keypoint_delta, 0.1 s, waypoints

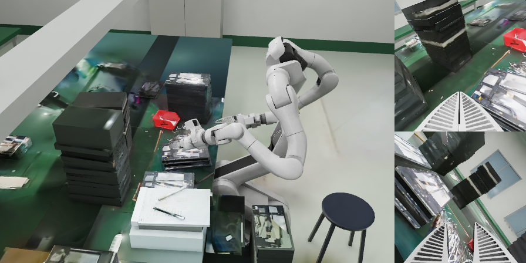R 110 1167 1750, -98 16 -7, -17 -80 58, 45. L -126 1103 1486, -69 55 47, 69 28 67, 0. Camera 1294, 0 56 83, 100 0 0

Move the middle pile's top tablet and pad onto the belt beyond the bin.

R500548465503501487505470442 L437492526529530496524522511
